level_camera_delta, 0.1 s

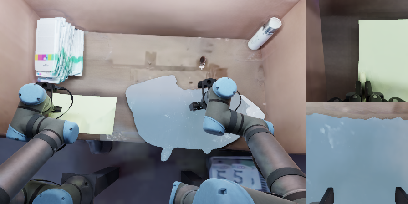R 231 906 192, 0 100 0, 99 0 12, 88. L -527 872 175, -34 94 1, 94 34 -5, 8. Camera 916, -2 97 24, 100 2 0

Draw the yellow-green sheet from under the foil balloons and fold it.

R500500500500500500500 L500499500500500500492
